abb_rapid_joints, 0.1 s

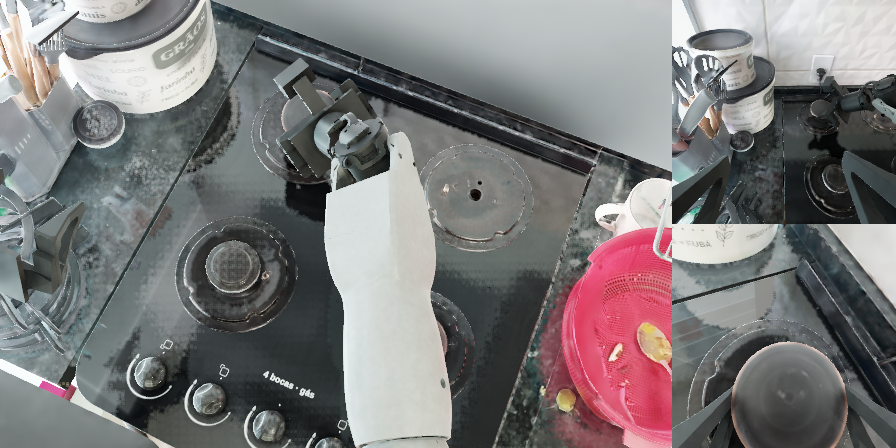R joints -21 -4 32 74 22 -32 40, 655 107 44, 43 57 -70, 87 -46 17, 79. L joints -44 5 8 -153 10 41 -1, 340 250 301, 93 0 -37, 0 -100 0, 89. Camera 166 -144 1013, 35 15 -93, 40 -91 0
T_ROB_R: MoveAbsJ [-21.2,-3.9,31.6,74.3,21.8,-32.1,39.9], vmax, fine, tool0;
T_ROB_R: g_MoveTo 79.4;
T_ROB_L: MoveAbsJ [-43.9,5.3,7.6,-153.4,9.9,41.4,-1.1], vmax, fine, tool0;
T_ROB_L: g_MoveTo 89.1;

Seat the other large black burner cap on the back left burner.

T_ROB_R: MoveAbsJ [-20.8,-3.6,31.4,73.4,21.6,-30.9,38.8], vmax, fine, tool0;
T_ROB_R: g_MoveTo 63.1;
T_ROB_L: g_MoveTo 88.9;
